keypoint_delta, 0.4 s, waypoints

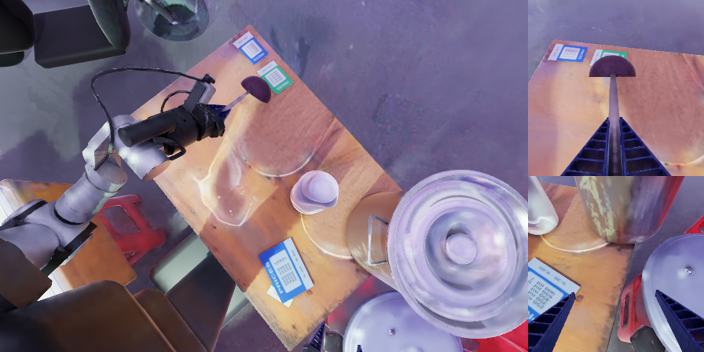R 204 640 -335, 43 60 68, 85 -1 -53, 103. L -101 617 271, 54 61 58, 75 -3 -66, 14. Camera 761, 1 99 13, 100 -1 0

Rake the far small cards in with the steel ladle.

L517502509494498506515498489
